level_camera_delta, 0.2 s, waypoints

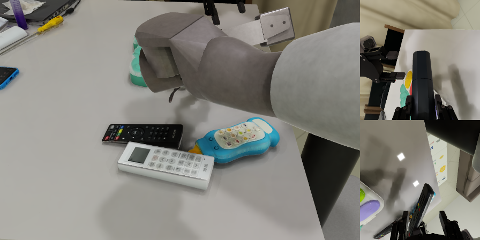R 103 270 679, 28 74 -61, 76 -56 -33, 55. L 68 300 588, 28 40 87, 28 83 -47, 40. Camera 417, 0 64 77, 100 -1 0

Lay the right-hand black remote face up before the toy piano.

R488488493484504490501 L495472502520515529460
